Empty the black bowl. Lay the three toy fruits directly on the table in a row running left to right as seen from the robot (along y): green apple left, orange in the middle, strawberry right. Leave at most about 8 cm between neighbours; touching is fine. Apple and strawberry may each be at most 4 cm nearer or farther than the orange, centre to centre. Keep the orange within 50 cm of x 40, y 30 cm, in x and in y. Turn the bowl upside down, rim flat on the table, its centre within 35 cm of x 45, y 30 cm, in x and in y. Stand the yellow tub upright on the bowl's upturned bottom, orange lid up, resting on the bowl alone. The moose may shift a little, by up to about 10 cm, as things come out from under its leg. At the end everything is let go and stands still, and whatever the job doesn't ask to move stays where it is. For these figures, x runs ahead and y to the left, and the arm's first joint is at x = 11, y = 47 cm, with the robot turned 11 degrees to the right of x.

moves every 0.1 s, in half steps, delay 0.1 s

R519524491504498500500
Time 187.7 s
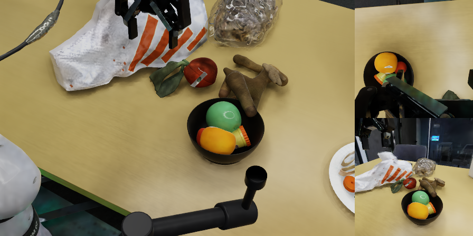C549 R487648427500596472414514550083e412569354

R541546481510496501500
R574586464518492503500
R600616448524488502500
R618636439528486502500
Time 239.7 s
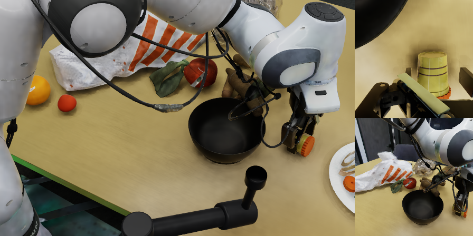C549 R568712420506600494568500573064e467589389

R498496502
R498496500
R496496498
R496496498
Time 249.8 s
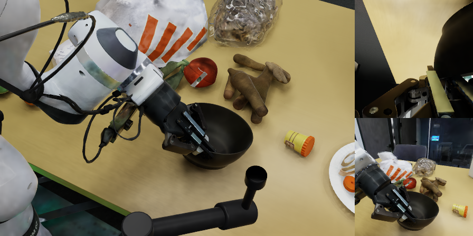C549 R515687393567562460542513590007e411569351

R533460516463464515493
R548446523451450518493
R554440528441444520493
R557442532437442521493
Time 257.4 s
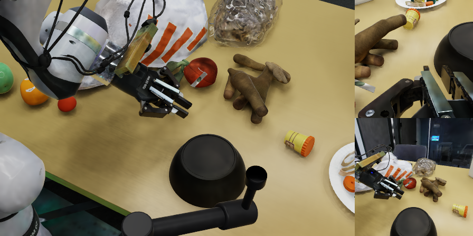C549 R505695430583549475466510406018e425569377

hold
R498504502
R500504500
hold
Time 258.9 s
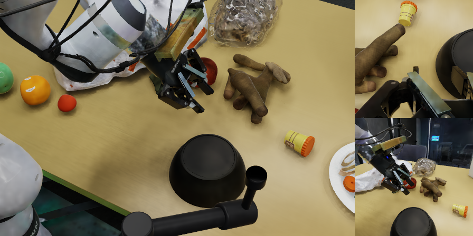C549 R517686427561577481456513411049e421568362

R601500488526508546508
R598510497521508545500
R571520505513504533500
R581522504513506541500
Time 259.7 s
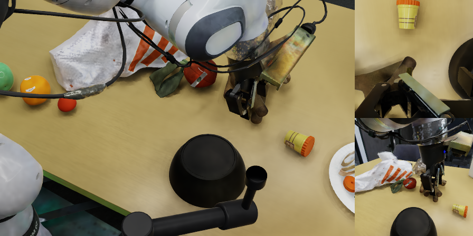C549 R541684421518598505441514420061e434570368

R608514490518508557500
R629512484525510570500
R649530481521506561500
R653552483514502551500
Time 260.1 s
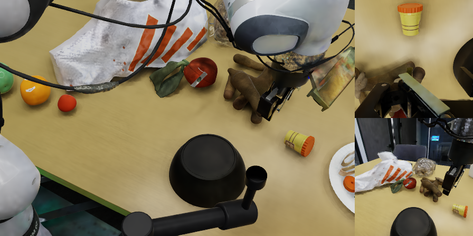C549 R552681418492598520433509426061e447576380

R632570494505498534500
R605578506498494522500
R563564515495494514500
R531542518495494510500
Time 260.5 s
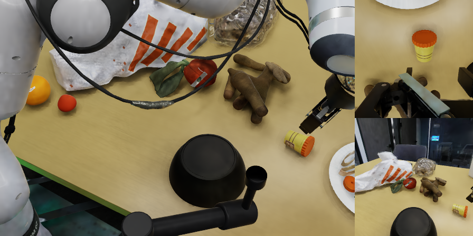C549 R570687414478594526431504428061e468590389

R513522513497496508500
R503510508499498508500
R500508504499498508500
R498512502499498510500
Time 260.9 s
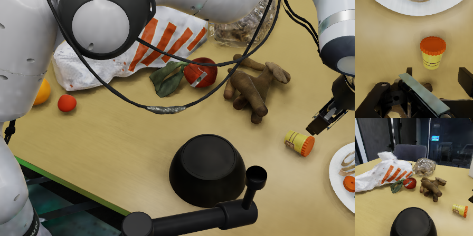C549 R573690416477594525432503427062e472595391

R500514502499500508500
R502516502
R502512502
R500504502
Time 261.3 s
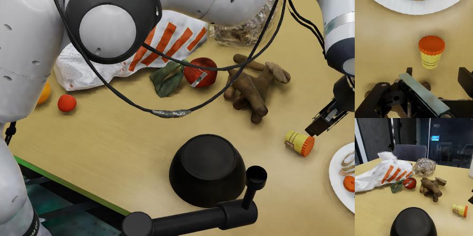C549 R572691416474593524433500426062e474597391

hold
R498492502
R498492500
R498496498
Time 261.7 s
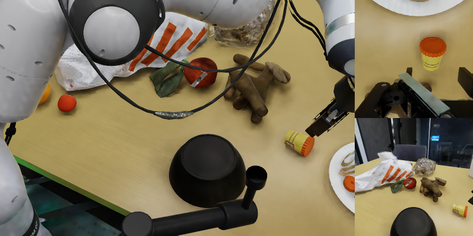C549 R573692416473593524432500426062e475598391

R496498498
R496498498
R496498498
R496498498
R496498498
R486518503500498500500
R479538508500494500500
R471562512500494500500
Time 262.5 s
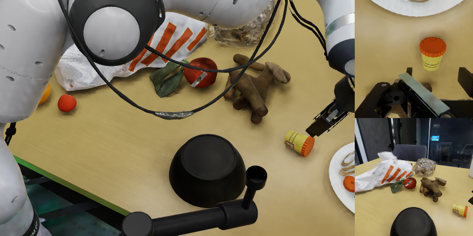C549 R573692416473593524432499427062e475598391

R469578514500492498500
R471586514500492496500
R473588514500492494500
R481574509500494494500
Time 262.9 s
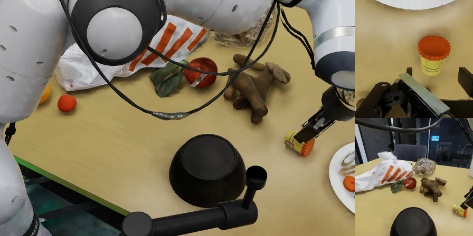C549 R568702419471593524433498426062e475598392

R488562507500494494500
R494548504500496494500
R498542504500496494500
R502532504500496494500
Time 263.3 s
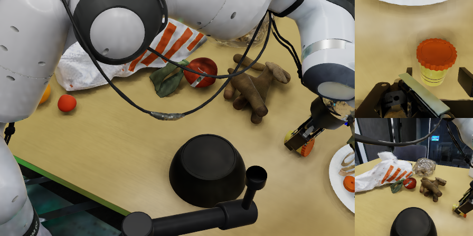C549 R565709420471593524433498426062e475599393

R504526502500494494500
R506520502500494494500
R506518500500494494500
R508518499500496494460
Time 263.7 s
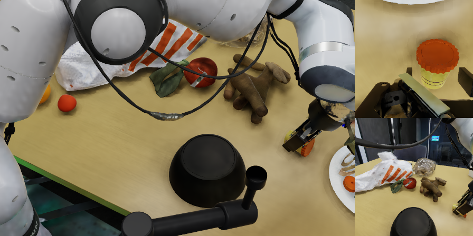C549 R564710421471593524433498426062e475599393

R506518500500496494460
R504518500500496494460
R502512500500496496460
R502506498500498498460
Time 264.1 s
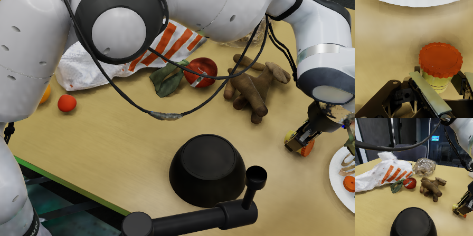C549 R565712421473593524434500425040e475599394

R502506498500500500461
R502490498500500500461
R502474498498500500461
R500440496
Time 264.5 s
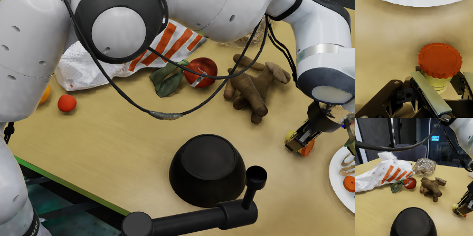C549 R565712421473593524435500424039e474599394

R498408496
R489382493
R477366488
R471380486
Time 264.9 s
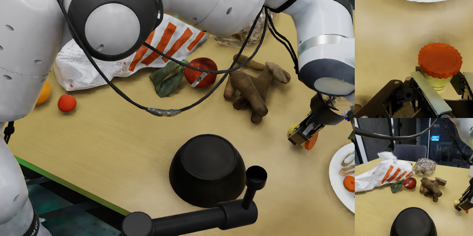C549 R566705421474594524436502424039e473596393

R467400484496504504490
R469434486496504504490
R471460486494504506490
R473474488494502506490
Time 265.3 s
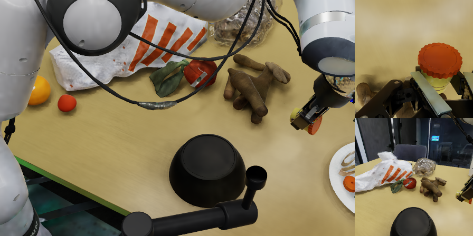C549 R565693421475594525435504424039e469591390

R477480488494502506490
R479478490494502506490
R483476489494502506490
R485476491496502504490
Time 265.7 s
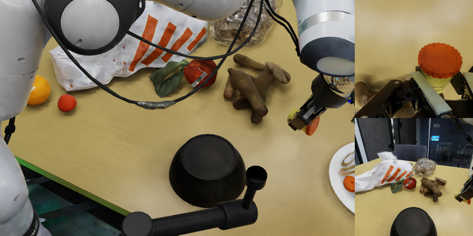C549 R563693420474593524435502424039e468590389

R492480495
R496488498
R498498500
R498504500
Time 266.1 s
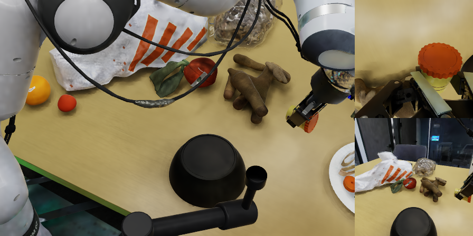C549 R562689419473593523435500424039e467589388

R500508500
R500506500
R502504502
R504502502
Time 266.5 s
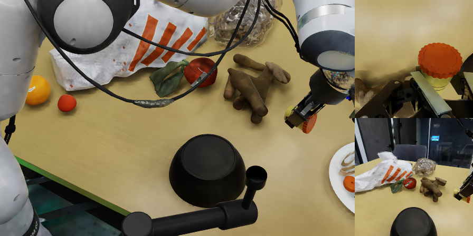C549 R561690419472593523435500424039e467589388

R506502500
R506500500
R506500500
R506500500
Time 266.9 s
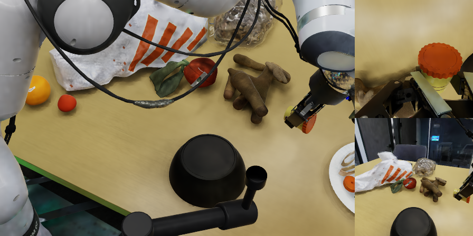C549 R561690419472593523435500424039e467589388

R506500502
R506500502
R492494497491500489490
R479490490482500479490
R451480484469500464490
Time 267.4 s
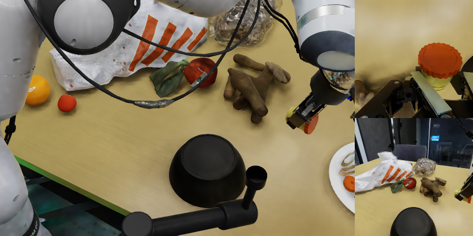C549 R562690418475595521435500424039e465588388

R420470482461500455490
R398464478456500447490
R382464475458500443490
R375472469460500443490
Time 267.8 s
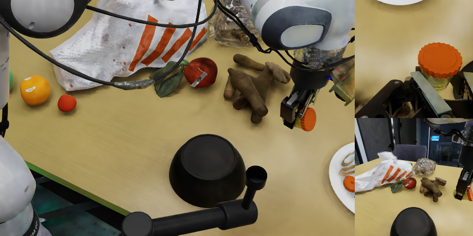C549 R559687415499600496435497424039e452579385

R375480465462500443490
R379490465464500445490
R385496466464500445490
R391500468462500443490
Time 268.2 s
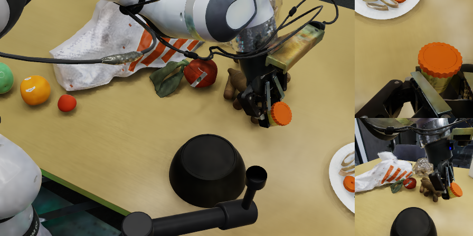C549 R545682411530591471435497424039e436570373

R395502466458500443490
R401504461456502445490
R409504461456502445490
R421514464465502455490
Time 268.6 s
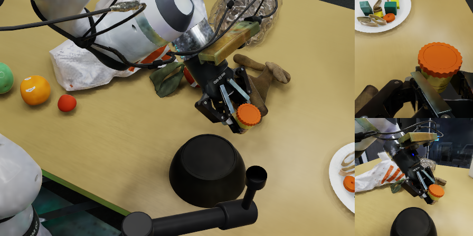C549 R531682407555569453436499423039e428569367

R429522465473502466490
R439538466482502479490
R449550468489504489490
R464548473494504494490
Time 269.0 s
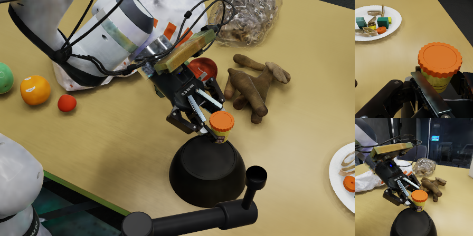C549 R521686404566553446436501423039e426568370

R478542478494504498490
R489534485494502498490
R493530490
R495524492
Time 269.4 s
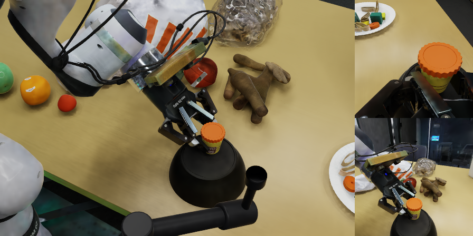C549 R518691402566551445436501424039e427569372

R495520492
R496514494
R496512494
R496510496498502500531
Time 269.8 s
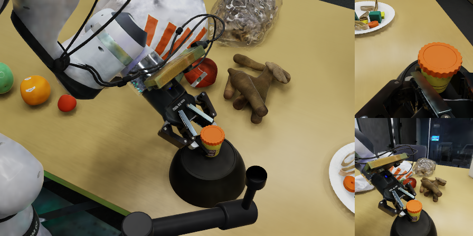C549 R517692402566550445435501424039e428569374

R496510496498502500531
R496508496498502500531
R498506494498502500524
R500504494498502500516
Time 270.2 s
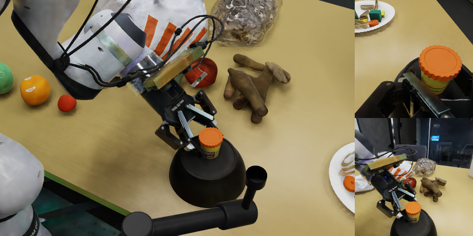C549 R517693402566550445436501423058e429569374

R500500494498502500508
R500498496
hold
hold
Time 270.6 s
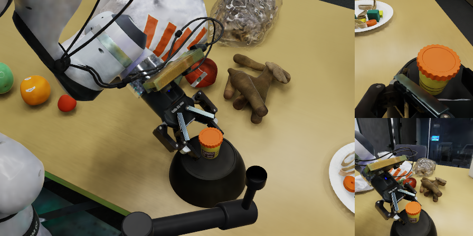C549 R517694401566550444435500424070e429569375

R485484515502500500513
R468468528502500500513
R451450542502502502511
R438436551
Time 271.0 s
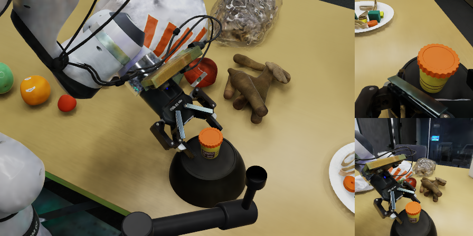C549 R515692403566549443435500424082e428569374

R434414553
R436400551
R447406538
R456416527
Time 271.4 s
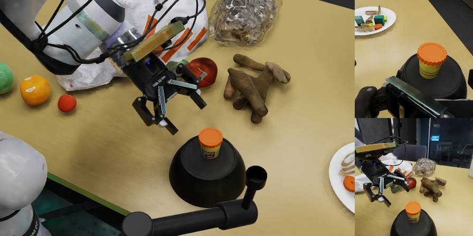C549 R506680412566549443434502425083e423568370

R473446512
R482468501
R490484497
R492492497
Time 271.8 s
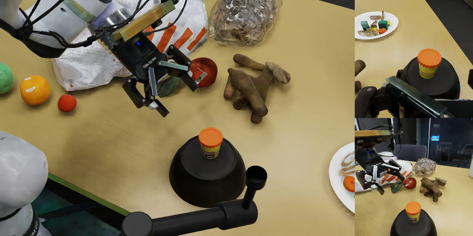C549 R503674414567549444435502424083e421568365

R492492497
R492492497
R494492498
R496492498
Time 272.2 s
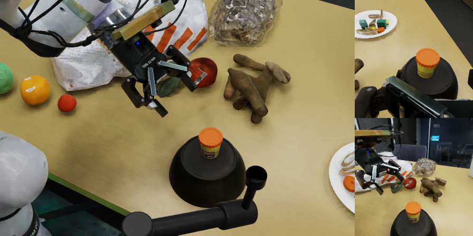C549 R502674414566550443435501424083e420568365

R500494498
R502498498
hold
hold
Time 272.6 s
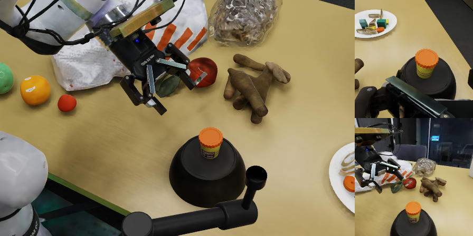C549 R502673414565551444435500424083e420568363

hold
hold
hold
hold
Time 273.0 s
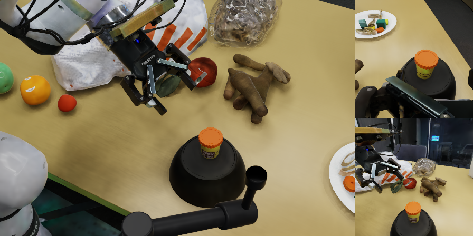C549 R502673414565550443434500424083e419568363

hold
hold
hold
hold
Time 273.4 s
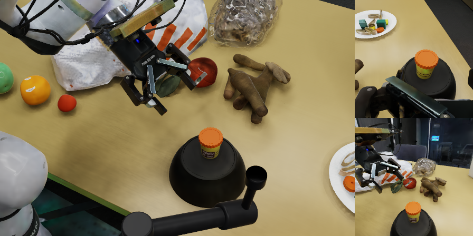C549 R502673414565550444435500424083e419568363

hold
hold
hold
hold
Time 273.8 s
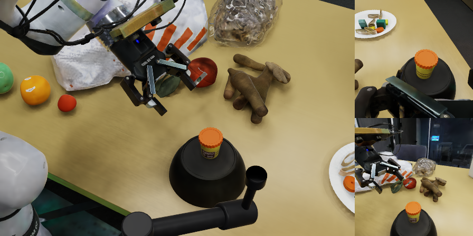C549 R502673414565550443435500424083e420568364

hold
hold
hold
hold
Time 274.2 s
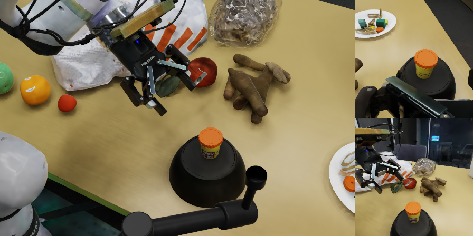C549 R502673414565550443435500424083e420568364

done
